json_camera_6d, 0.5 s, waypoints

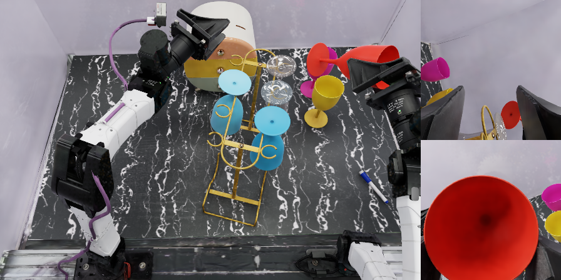R 314 -144 690, -11 -90 43, 78 19 60, 79. L 25 -270 830, 63 -73 27, 12 -25 -96, 61. Camera 951, -3 -51 -86
{"right": {"position": [0.314, -0.144, 0.690], "rotation": [0.621, -0.396, -0.677, 0.777, 0.192, 0.600], "gripper": 0.079}, "left": {"position": [0.025, -0.270, 0.830], "rotation": [-0.769, -0.636, 0.067, 0.120, -0.247, -0.962], "gripper": 0.061}}

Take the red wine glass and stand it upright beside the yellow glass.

{"right": {"position": [0.354, -0.107, 0.760], "rotation": [0.294, -0.677, -0.675, 0.954, 0.163, 0.252], "gripper": 0.038}, "left": {"position": [-0.010, -0.224, 0.976], "rotation": [-0.851, -0.432, 0.297, -0.040, -0.511, -0.859], "gripper": 0.062}}
